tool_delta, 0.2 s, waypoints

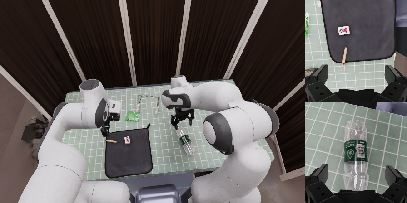R 176 967 483, 16 86 -48, -95 0 -32, 85. L -235 800 398, 1 100 -3, 3 -3 -100, 85. Camera 1101, -1 82 57, 100 2 0

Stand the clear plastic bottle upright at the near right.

R496498532501500499500
